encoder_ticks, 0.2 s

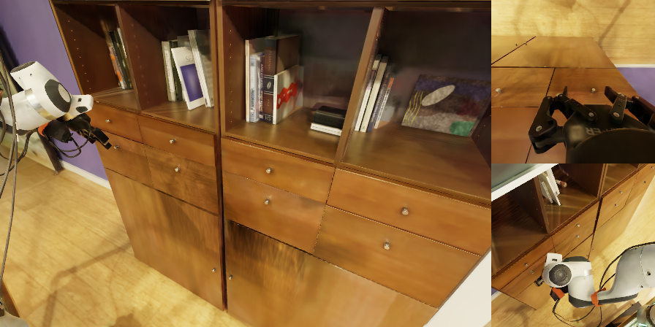R joints 2 5 32 -131 -33 153 57, 514 324 -133, 41 3 -91, -8 100 0, 89. Camera 101 -595 320, 72 44 -53, 53 -85 2
2068,2103,2413,561,1672,3791,2697,89

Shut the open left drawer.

done
